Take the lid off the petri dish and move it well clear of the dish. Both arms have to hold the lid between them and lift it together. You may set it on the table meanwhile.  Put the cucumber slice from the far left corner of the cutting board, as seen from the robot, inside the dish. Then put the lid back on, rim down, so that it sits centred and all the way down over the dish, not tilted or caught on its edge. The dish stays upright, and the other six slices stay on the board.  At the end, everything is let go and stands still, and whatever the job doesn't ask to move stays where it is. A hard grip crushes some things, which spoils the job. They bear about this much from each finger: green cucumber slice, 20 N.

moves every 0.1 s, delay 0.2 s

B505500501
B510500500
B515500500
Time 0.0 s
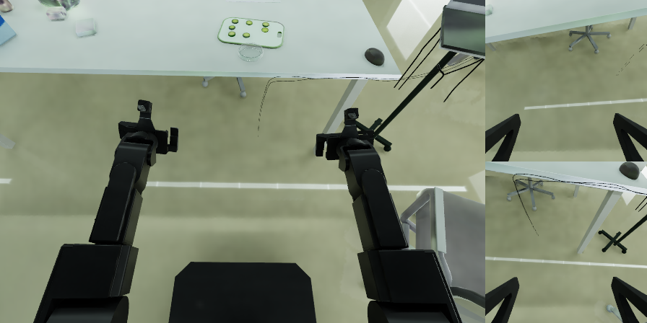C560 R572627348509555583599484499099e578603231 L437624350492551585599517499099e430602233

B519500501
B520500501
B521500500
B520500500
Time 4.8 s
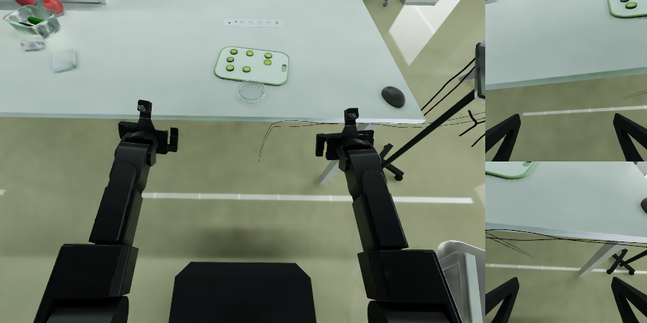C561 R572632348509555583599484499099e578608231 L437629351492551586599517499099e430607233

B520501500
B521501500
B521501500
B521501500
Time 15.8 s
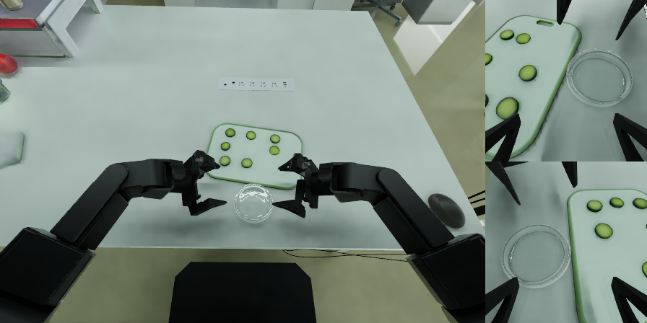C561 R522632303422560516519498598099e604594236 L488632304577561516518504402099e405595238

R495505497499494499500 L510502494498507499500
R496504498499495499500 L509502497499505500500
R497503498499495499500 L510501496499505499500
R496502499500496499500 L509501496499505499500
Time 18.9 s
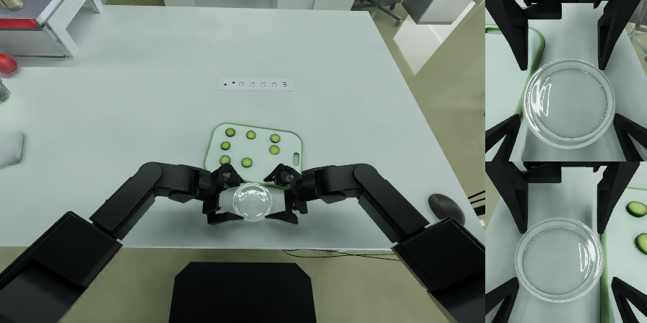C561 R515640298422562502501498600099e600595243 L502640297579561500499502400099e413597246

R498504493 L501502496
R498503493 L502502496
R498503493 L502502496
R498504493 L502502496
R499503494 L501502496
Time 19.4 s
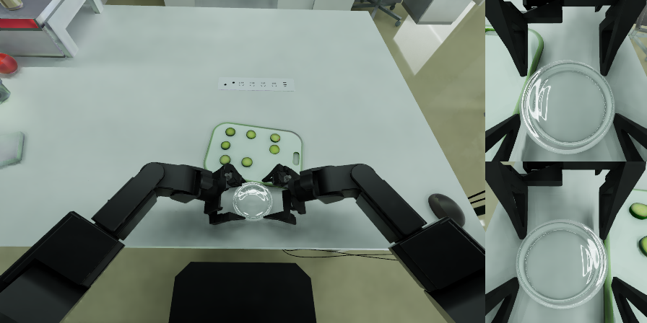C561 R515640298422562502501498600099e600595243 L502640297579561500499502400099e414598246

R500501496 L499502496
R501501498 L499502497
R501501498 L499502497
R501501498 L499501497
R501501498 L499501498
hold
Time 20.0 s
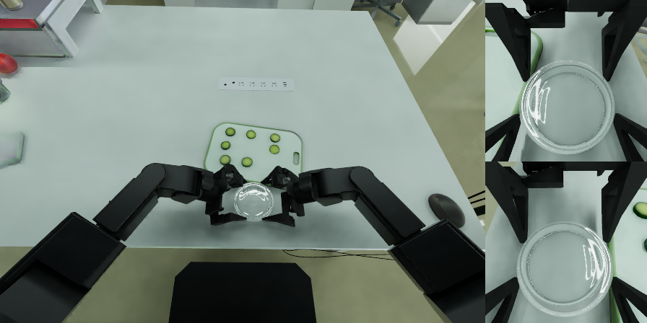C561 R514641297422562502501499600100e599595242 L503640297579561500499501400100e414598245

R501498502 L499498502
R501498503 L499498503
R501498503 L499498503
R501498503 L499498503
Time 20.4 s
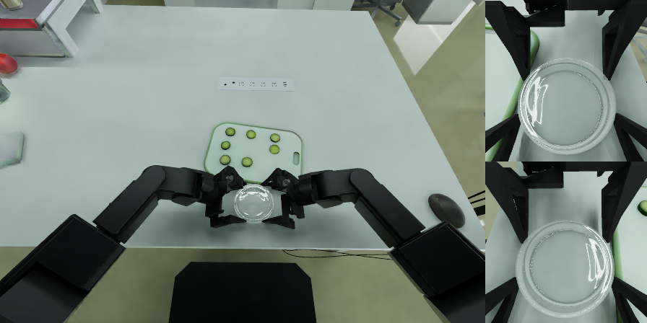C561 R514641296421562501501500600100e599596241 L503641296579561499499500400100e414598244

R501498502 L500498502
R500499502
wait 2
R501499501500500500495 L500499501500500500495
R500499501500500500495 L500499501500500500495
R500499501500500501495 L500499501500500500495
R500499502500500501506 L500499501500500500506
hold
R500497501 L500496501
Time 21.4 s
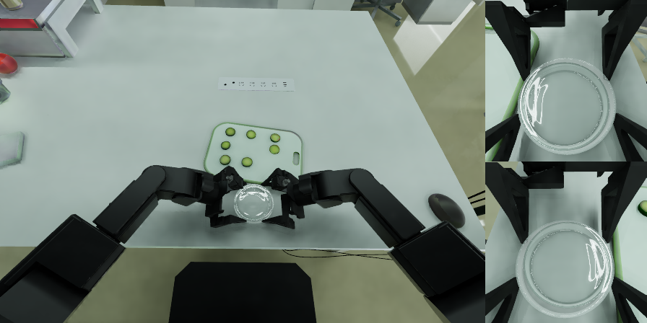C561 R514641296421561501501500600099e599596241 L503641296579561499499500400099e414598245

R500494501 L499494501
R499486501 L499486501
R498478501 L499479501
R500471502 L500473502
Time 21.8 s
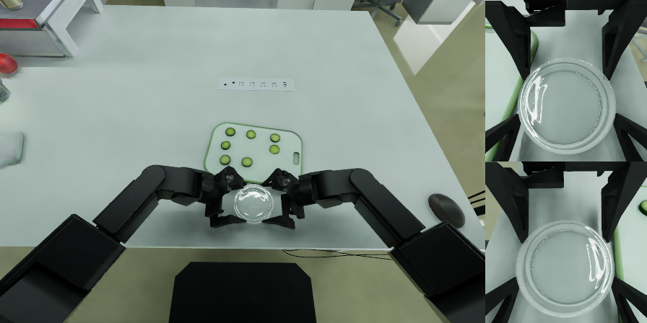C561 R514640295421562499501503600099e600595241 L503640295578562498499498400099e414598245

R502470502503499501500 L503471502
R516475501503499500500 L517476501
R528478500503499501500 L529480500
R525486500 L525487499
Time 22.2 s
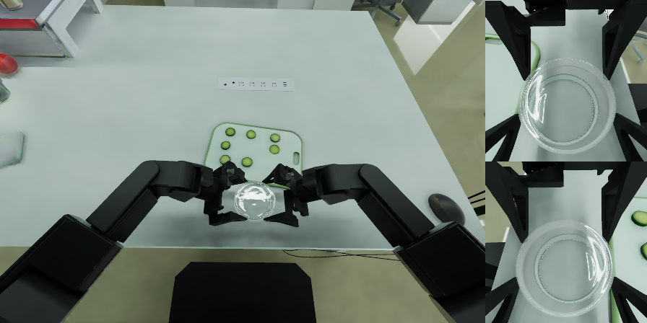C561 R515632295421561499501503600099e603594241 L504632295578562499499498400099e414598245

R526493498 L527493498
R530497495 L531497497
R537498495501501499506 L542497494
R538503492 L543500492
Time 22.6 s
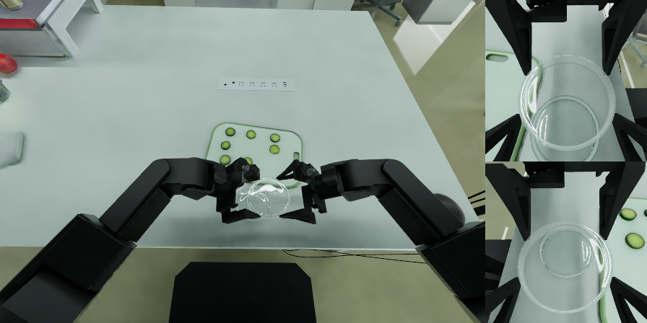C561 R527628295420560500500500600096e610589239 L514629296579562500501500400097e420600246

R537505492 L541501492
R537506493 L542502492500501499506
R536510493 L542507492
R535515492e519481494 L541511492
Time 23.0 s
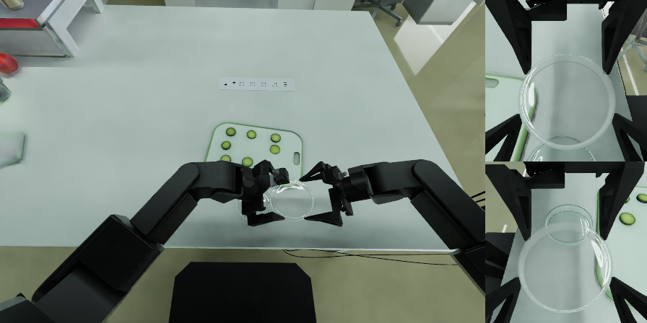C561 R542628294421561500500499600096e618583235 L529629294579562501500501400097e431604247

R532516492e519479497 L537512492
R528516492 L533512491
R520516493 L525512494
R515515494 L519511495
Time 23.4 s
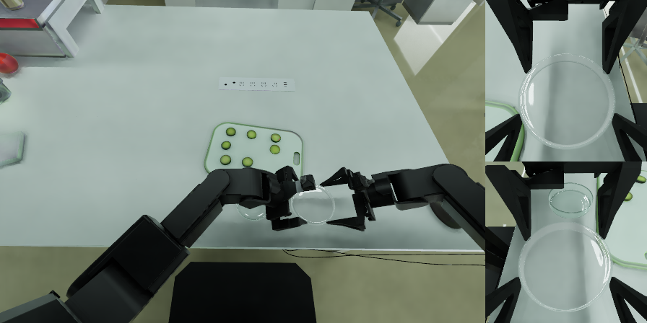C561 R555633292421561501501499600095e624577233 L542634292579561501500501400096e441605248

R512512495 L518508494
R510509496e506491504 L517506495
R507507496e505492504 L513503496
R506507497 L512502496
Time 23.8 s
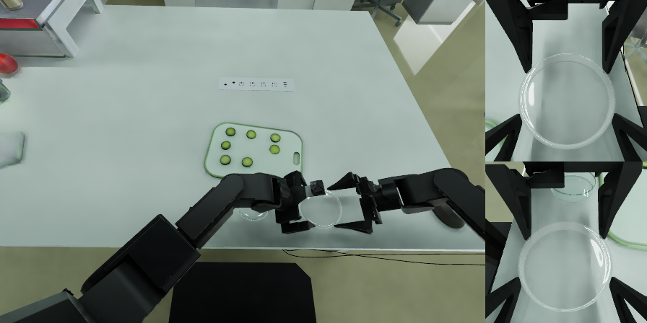C561 R559638291421561502501499600095e625575233 L546639291578562501500501400096e445606249

R503506500 L509502499
R502508499 L509504498e502498508
R503508499 L509504499e502497508
R501507499 L506504499
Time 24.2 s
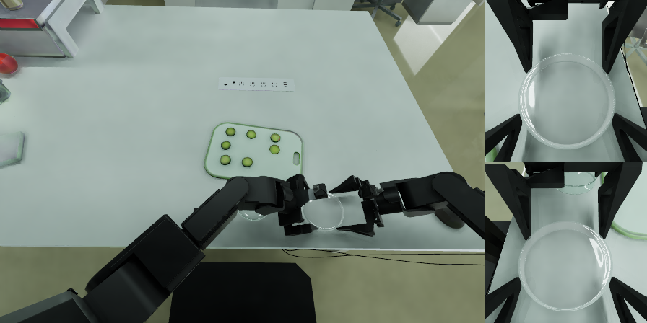C561 R562640290421562501501500600095e627573234 L548641291579562500500500400096e446606250

R499505498 L504502498
R498503498 L503501498
R498502498 L503501498
R498502498 L503501498
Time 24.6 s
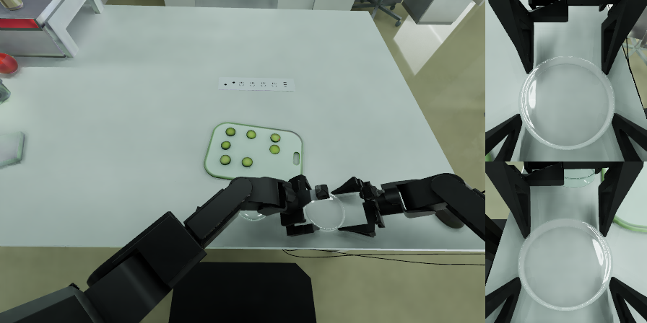C561 R563641291421562501502500600095e627573234 L549642291579561500500501400096e447605252

R498502498 L503501498
R498502498 L503501498
R498502498 L503501498
R497502498 L503501497
R497502498 L503501498
R497501498 L503500498
R497501498 L503500497
R497501498 L503500497
R497501498 L503500498
R498501499 L501500499
R500500501 L500499500
R500500500500499501514 L500499500500500500514
R500500501500500500505
hold
R501497503 L498498502
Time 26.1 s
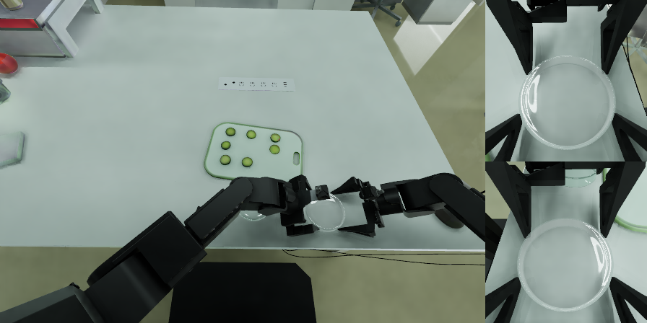C561 R563642290422562500500500600098e627573235 L550642290579561500499501400098e447605252

R501497503 L498499502
R502497503 L498498502
R505497502 L494498502
R509497503 L491498502
R514490502 L486490503
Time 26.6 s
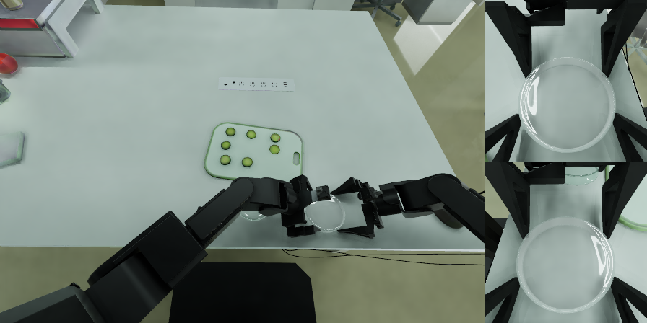C561 R562642290421562500500500600098e627572235 L550642290579561499499501400098e446605252

R517484502 L482482503
R517480503 L477479515500493501495
R510482502 L475481522499489501495
R501488499 L482489514499492500493
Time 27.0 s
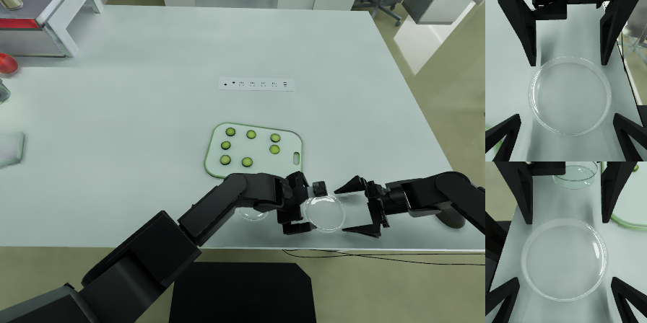C561 R567638291421561501502501600098e628571234 L545636293578563501502500400097e444605251

R500493498 L480496515499491501493
R501496498 L476499521497488503493
R502496498 L473499523498488503493
R502496498e505492502 L473498524499488502493
